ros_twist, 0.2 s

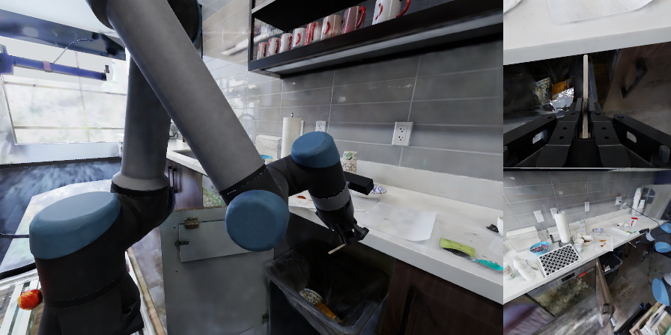R 499 -223 19, 58 -3 -81, -11 -99 -5, 5. Camera 18 -424 294, 63 75 -22, 77 -64 3

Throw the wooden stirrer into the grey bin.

twist: {linear: {x: 0.034, y: 0.133, z: -0.240}, angular: {x: 0.03, y: -0.14, z: 0.02}}
gripper: {position: 0.000}
